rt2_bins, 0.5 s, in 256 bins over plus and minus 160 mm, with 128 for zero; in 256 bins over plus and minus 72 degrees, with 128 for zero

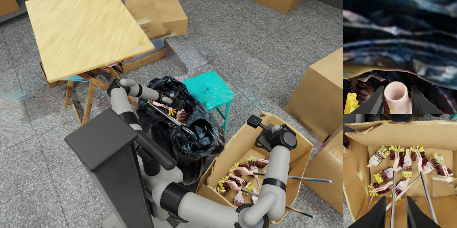R 394 -196 801, 1 33 -94, 99 9 4, 20. L 476 318 519, 63 -8 -77, 12 -97 20, 26. Camera -227 -322 1695, 42 43 -80, 72 -69 0

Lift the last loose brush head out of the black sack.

0 128 128 128 128 128 128 199 126 128 126 128 128 128 182
